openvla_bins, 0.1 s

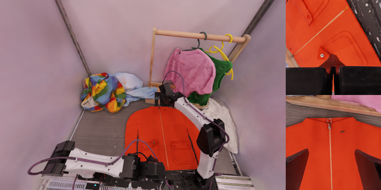R 153 68 848, -1 4 100, 100 0 1, 89. L 77 368 613, 60 36 71, -50 87 -2, 0. Camera 832, 1 -65 -76

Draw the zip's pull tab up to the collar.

128 128 128 128 128 128 255 128 128 128 128 128 128 0
